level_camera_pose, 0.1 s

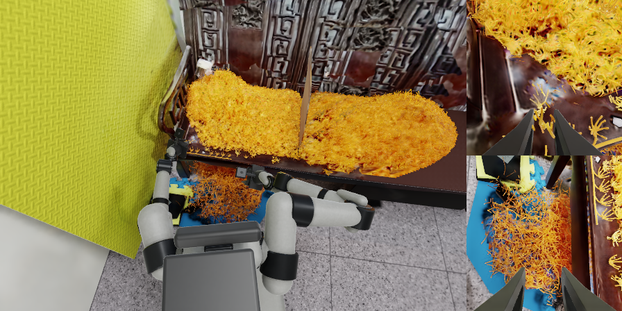R 33 1135 510, -58 76 31, 17 -26 95, 32. L -255 1173 725, 35 55 76, 89 6 -46, 18. Camera 1227, -1 88 48, 100 2 0
R508784377442576531517474595032 L436793431535555576589506454018

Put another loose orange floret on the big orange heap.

R508784377442576531517474595034 L446790433535551578590504457000
